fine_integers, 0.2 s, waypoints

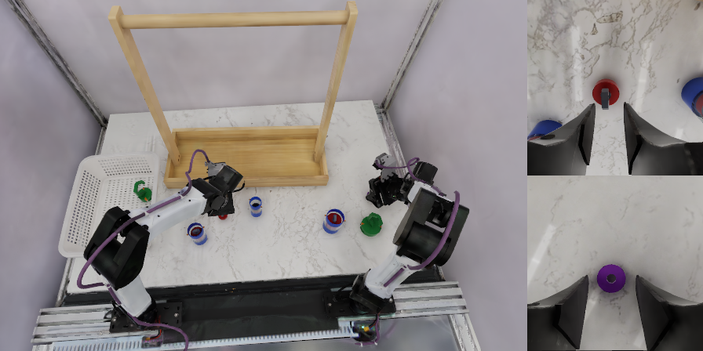R 343 -430 26, 61 36 -70, 49 -87 -2, 49. L 304 87 50, 43 4 -90, 8 -100 -1, 28. Camera -105 -36 965, 50 -2 -87, -6 -100 -1
34258,-43025,2557,-26273,-6843,-10931,4919,30435,8694,5004,-30364,-1161,-6961,2845

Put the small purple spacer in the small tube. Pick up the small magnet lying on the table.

34596,-42750,1791,-26306,-6980,-10727,4986,30598,9112,3478,-30509,-780,-6783,2962
